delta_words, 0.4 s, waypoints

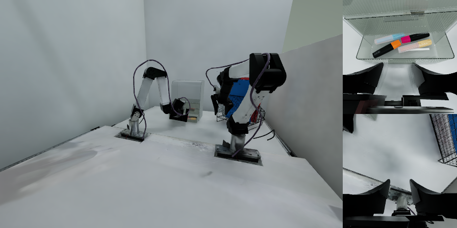R 309 246 839, -3 89 46, 100 0 6, 59. L 73 368 1071, 33 34 88, 93 6 -37, 88. Camera 399, 0 29 96, 100 0 0

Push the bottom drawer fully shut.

R right 0 open 1 L right 29 up 14 away 40 tipaway 2 cw 1 tipright 4
